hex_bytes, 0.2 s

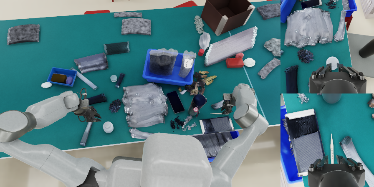R 598 1348 546, -1 100 0, 4 1 100, 28. L -217 1184 428, 42 91 3, 7 0 -100, 20. Camera 1384, 2 89 45, 100 -2 0

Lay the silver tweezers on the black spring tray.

80E80582D7EE7ED7EDB027FD804802800800800C75
